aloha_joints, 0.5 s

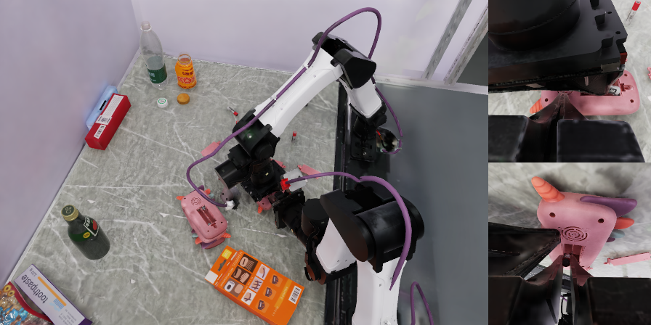R joints 45 124 91 -68 -7 0, 216 -61 37, -21 -5 -98, 69 -71 -11, 9. L joints -58 114 20 81 -9 -2, 231 -22 39, 64 -73 -21, -75 -66 1, 0. Camera 216 461 850, 10 -58 -81, -98 -19 1
[-1.016, 1.998, 0.356, 1.415, -0.160, -0.042, 0.00, 0.784, 2.162, 1.589, -1.186, -0.120, -0.007, 0.11]

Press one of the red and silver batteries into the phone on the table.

[-1.016, 1.990, 0.356, 1.381, -0.157, -0.041, 0.00, 0.784, 2.162, 1.588, -1.184, -0.120, -0.007, 0.29]
